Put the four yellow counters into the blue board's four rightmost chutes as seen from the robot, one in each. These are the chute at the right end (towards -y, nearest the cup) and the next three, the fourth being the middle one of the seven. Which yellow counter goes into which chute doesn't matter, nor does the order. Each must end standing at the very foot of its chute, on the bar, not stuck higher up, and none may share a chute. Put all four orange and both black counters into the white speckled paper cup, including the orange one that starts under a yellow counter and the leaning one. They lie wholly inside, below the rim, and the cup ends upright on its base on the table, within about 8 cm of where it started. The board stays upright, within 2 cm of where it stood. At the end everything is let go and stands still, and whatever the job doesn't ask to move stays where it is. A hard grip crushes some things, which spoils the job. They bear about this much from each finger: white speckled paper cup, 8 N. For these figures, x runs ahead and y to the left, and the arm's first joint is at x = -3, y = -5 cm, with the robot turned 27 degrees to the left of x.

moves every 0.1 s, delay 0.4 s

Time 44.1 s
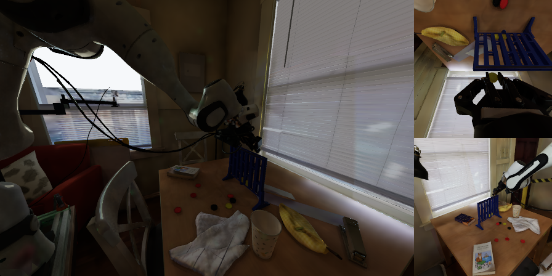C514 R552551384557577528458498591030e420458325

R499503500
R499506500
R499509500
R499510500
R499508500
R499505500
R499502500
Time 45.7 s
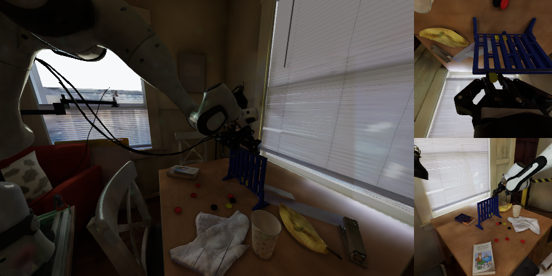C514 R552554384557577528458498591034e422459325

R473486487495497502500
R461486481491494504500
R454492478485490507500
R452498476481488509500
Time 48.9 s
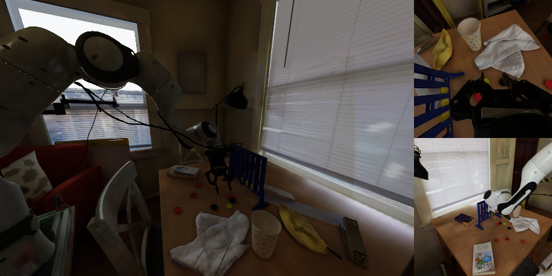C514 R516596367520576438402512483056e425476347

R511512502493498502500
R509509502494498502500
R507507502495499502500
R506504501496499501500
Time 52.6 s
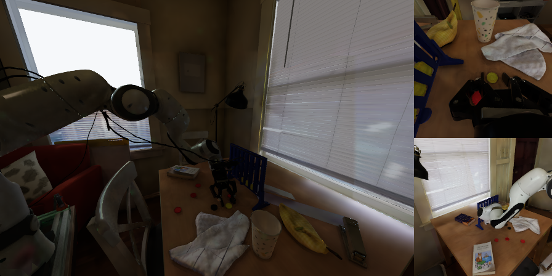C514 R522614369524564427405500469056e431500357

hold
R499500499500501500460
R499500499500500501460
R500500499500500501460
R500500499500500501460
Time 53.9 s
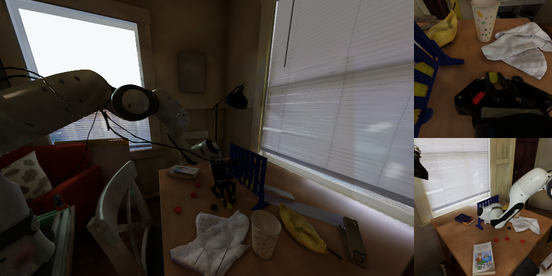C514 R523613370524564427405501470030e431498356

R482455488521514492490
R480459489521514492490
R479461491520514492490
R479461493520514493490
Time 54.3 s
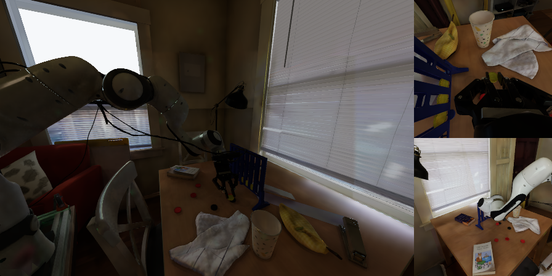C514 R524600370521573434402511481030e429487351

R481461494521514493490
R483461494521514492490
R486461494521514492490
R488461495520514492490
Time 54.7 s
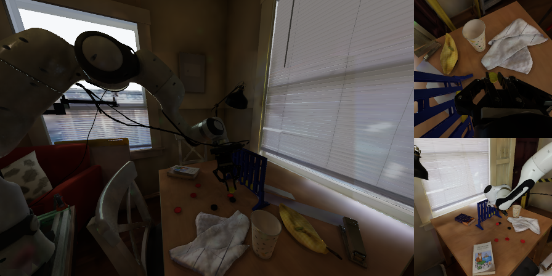C514 R523590367519582446402521497030e426474344

R490462497520514492490
R492462498520513492490
R494464500520513492490
R496464500520513492490
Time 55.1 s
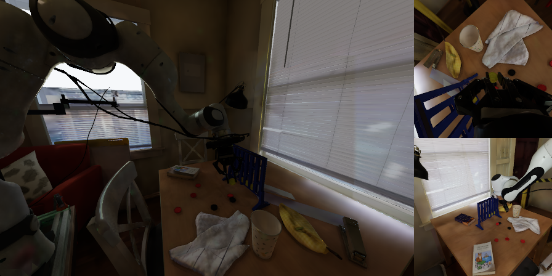C514 R524578366520591463406529520030e420462335

R498465501520514492490
R500466502520514492490
R503468503520513492490
R505469504520513492490
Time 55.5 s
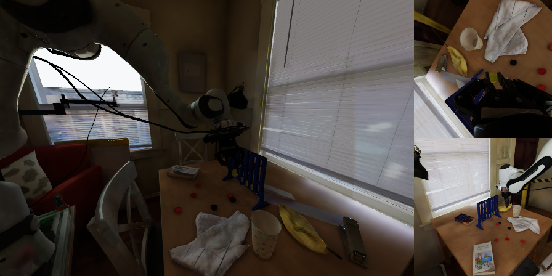C514 R526569366524594478413531537030e416456328

R507471505520513492490
R509473507519513492490
R511475508519513493490
R513476509519513493490
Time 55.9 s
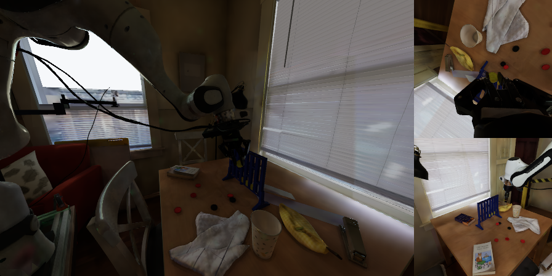C514 R531558367532595496424528559030e411452323

R515478510519513492490
R517480511519513492490
R519485513519513492490
R522489514520513493490
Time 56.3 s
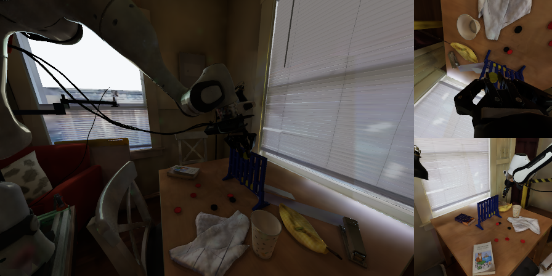C514 R538550368541591510436520575030e410450321

R523500515516510494490
R522508514511507496490
R521512514508505497490
R520511515506503498490
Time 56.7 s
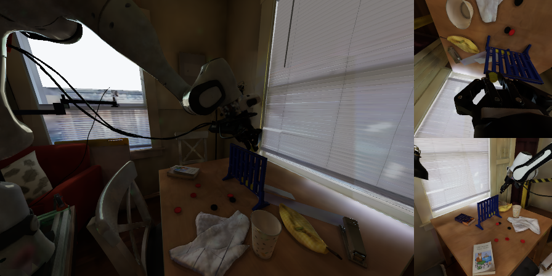C514 R544544370550584520449510585030e411451320

R517508514505502498490
R515506513504501498490
R510503511503500499490
R507504510
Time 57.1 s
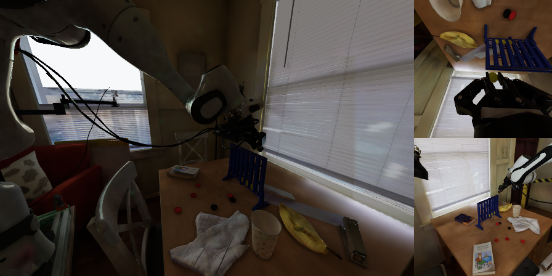C514 R551546372556579525458501591030e416454321

R505505510
R504507509
R504508509
R503506509
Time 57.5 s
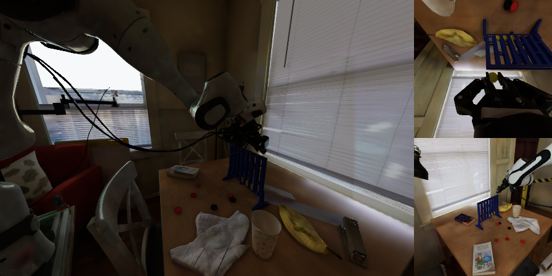C514 R554548373558577526460499591030e419456322

R502504509
R501501509
R501500508
R500499508
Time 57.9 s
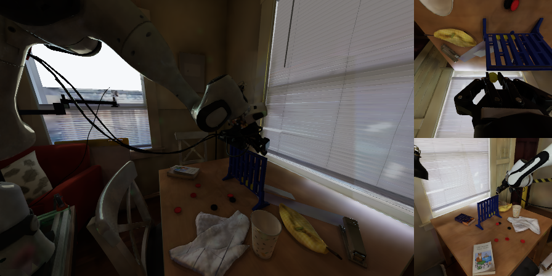C514 R555550374558577526460499592030e420457322

R500499508
R500500506
R500500504
hold
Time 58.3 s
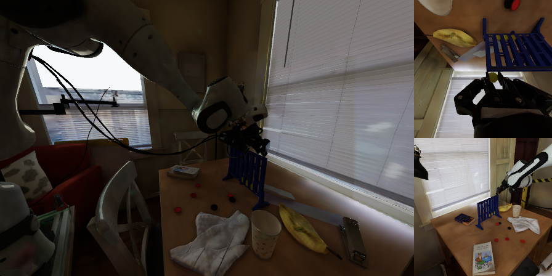C514 R556551374558577526460499592030e421458322

hold
hold
hold
hold
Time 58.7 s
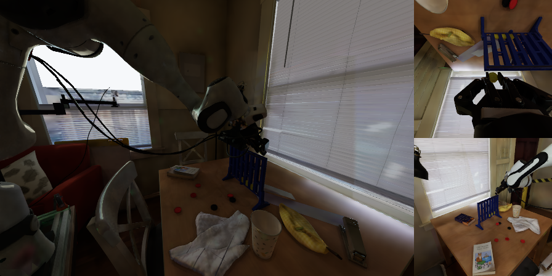C514 R556550376558577527459498591030e421458322

hold
hold
R500503500
R500506500
R500506500
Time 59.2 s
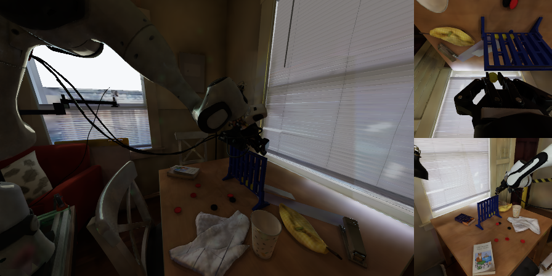C514 R556550376558577528459498591030e422458322

R500507500
R500508500
R501506500
R500504500
hold
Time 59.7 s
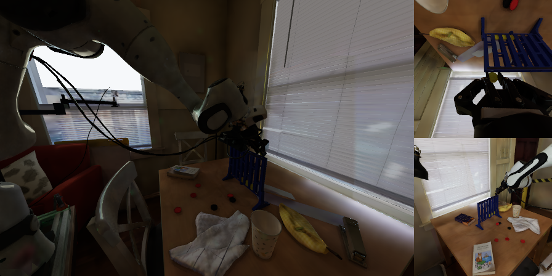C514 R556552376557577527458499591030e422459322

hold
hold
hold
R500500499500500499516
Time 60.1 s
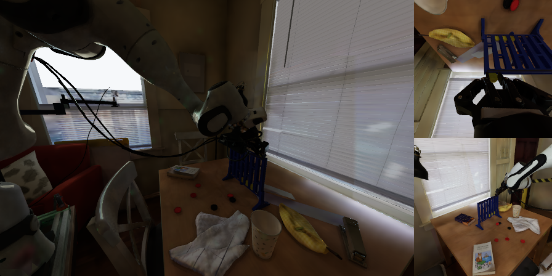C514 R556554376557577527458499591030e423459322

R500500499500500500516
R499500499500500500516
R499500500500500500508
R492495497
R486489494
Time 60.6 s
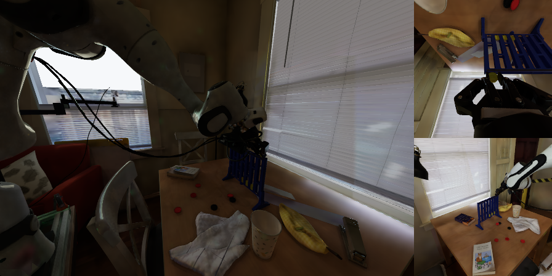C514 R556553376558577527458499591034e423459322

R471489490498500502500
R457490487496499504500
R456492487495499504500
R452503489493499507500
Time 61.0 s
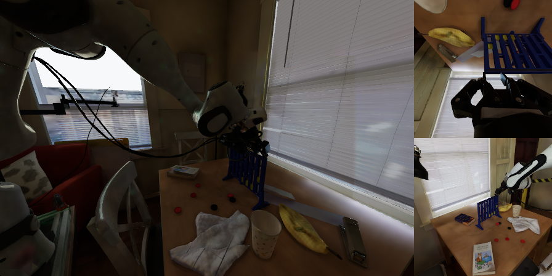C514 R556553376558577528458499591046e422459322

R451515490491500509500
R450524492491500510500
R454532495490501510500
R459536497490501511500
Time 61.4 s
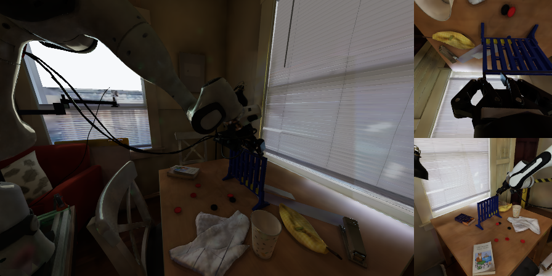C514 R549551375557578527457500590046e418456321

R464537498490501511500
R471539501490501510500
R477542502490501510500
R481544504490501509500
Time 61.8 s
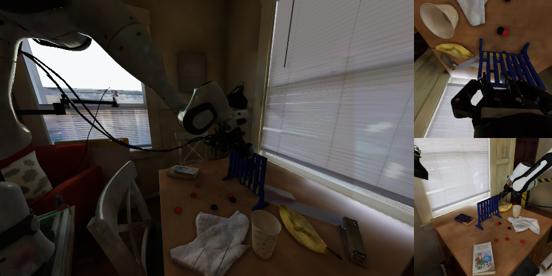C514 R536561375549585520454506588046e414453324

R487546506490502509500
R493545508489502509500
R497544509489502509500
R502544511489501508500
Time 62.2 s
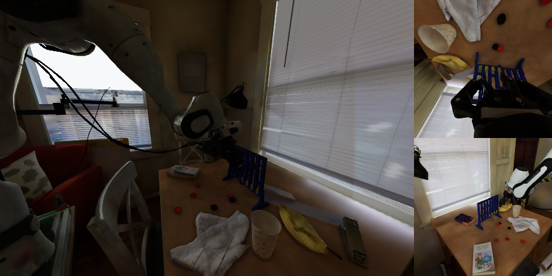C514 R529571377541590514451509587046e414455328

R505545511488501508500
R508545511488501508500
R510544510489502506500
R512540509491502504500
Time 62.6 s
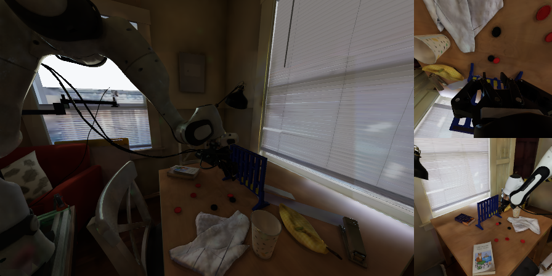C514 R523587381531595505448512585046e419461335

R511534506493502503500
R511527504493502502500
R509520502494503502500
R508515501495503501500
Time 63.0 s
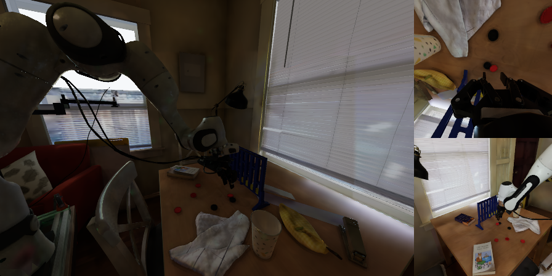C514 R523601385524597498446515582046e424470341

R506511500496503500500
R505509499497503500500
R504508498497503500500
R504506498497503499500
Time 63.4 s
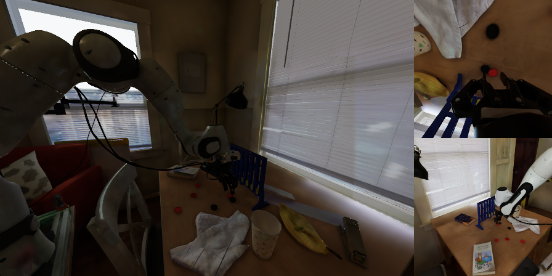C514 R525609386522597495445517582046e428477345

R504505498497503499500
R504506498498503499500
R504503498498503499500
R504501498498503499500
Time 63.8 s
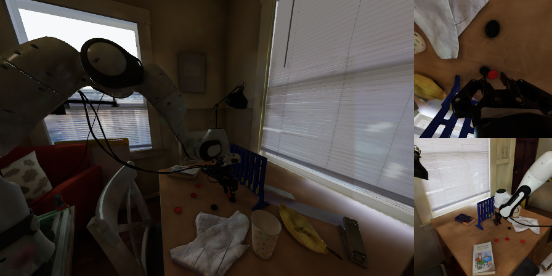C514 R525613386521598494445517581046e429480346

R504500498498503499500
R504500498498503499500
R503500498498503499500
R503500498498503499500
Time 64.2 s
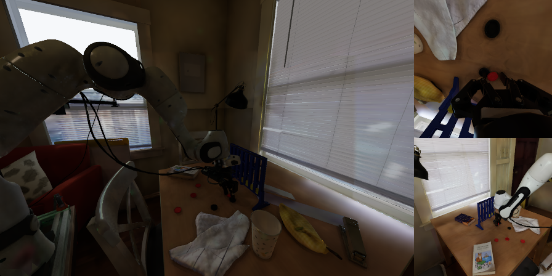C514 R525615386521598494445517582046e430481346

R503500497498502499500
R502500497
R500500498
R499500498
hold
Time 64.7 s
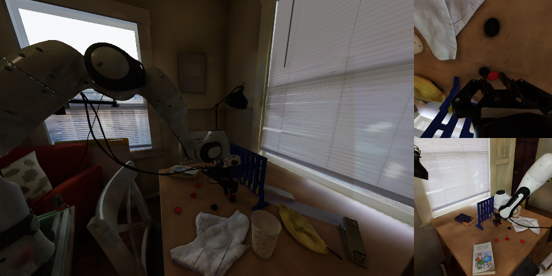C514 R526615386521597493446518582046e430481347

hold
hold
hold
R499500499500500500460
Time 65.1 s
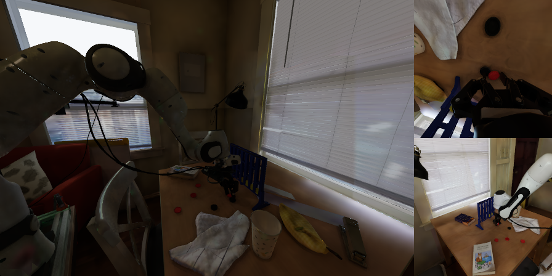C514 R526615386522597492447519583046e429482347

R499500499500500500460
R499500499500500500460
R499500499500500500467
R499498499500500500470
